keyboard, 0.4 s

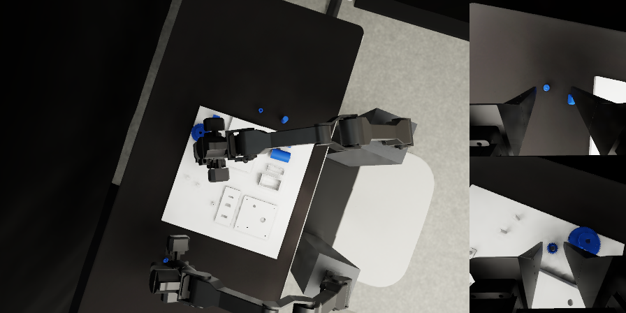R -92 1152 59, -53 85 -5, -9 0 100, 34. L -206 1135 -271, -52 85 8, 10 -3 99, 57. Camera 1196, 0 100 4, 100 0 0

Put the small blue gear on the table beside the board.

R> d1 f8 s1
